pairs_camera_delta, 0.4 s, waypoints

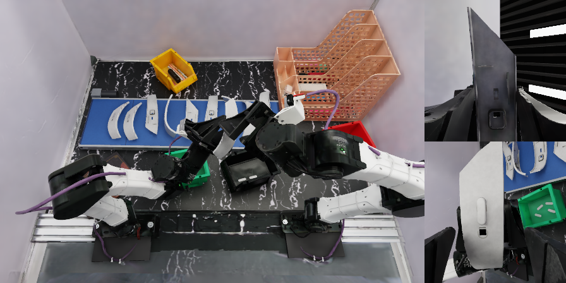R 57 -26 665, -44 -50 74, 63 41 66, 79. L 37 -46 687, 54 -84 -10, -67 -36 -65, 47. Camera 946, 1 -49 -87

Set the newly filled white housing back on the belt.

R: position x=-7 y=-2 z=-3 rotation rx=+0.0 ry=-1.4 rz=+0.2 grip=+1 | L: position x=+0 y=+0 z=+0 grip=-44
